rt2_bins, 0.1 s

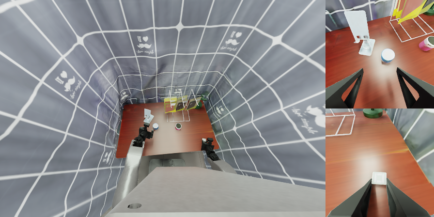R 328 -356 24, 76 -10 -64, -14 -99 0, 34. L 419 191 135, 68 -22 -70, -31 -95 0, 82. Base. Camera 161 58 973, 50 0 -87, -1 -100 0

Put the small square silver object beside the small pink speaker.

0 126 129 131 128 128 129 188 128 128 128 128 128 128 21 128 128 128
